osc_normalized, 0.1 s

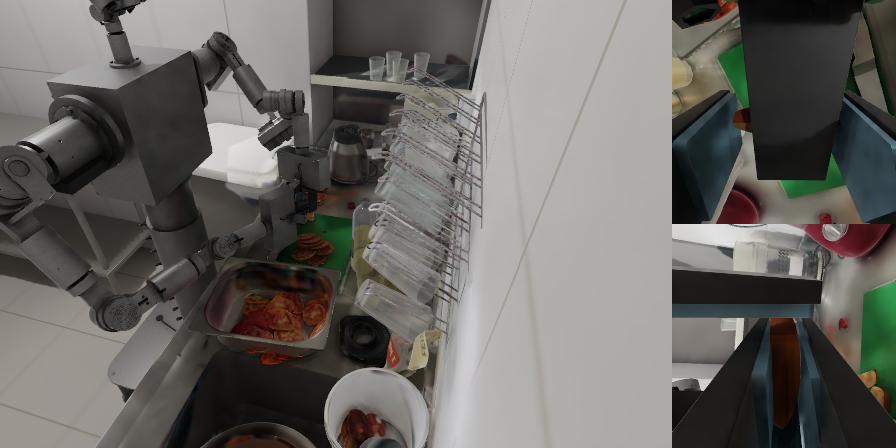R 398 72 217, 41 91 -13, 7 -17 -98, 9. L 397 65 225, 7 -18 -98, -91 38 -13, 44. Camera 726 -793 888, -21 75 -63, 96 27 0

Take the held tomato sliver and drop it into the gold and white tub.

[0.001, -0.005, -0.014, -0.009, 0.001, -0.001, 0.84, 0.000, 0.000, 0.000, -0.011, 0.003, 0.004, -0.47]
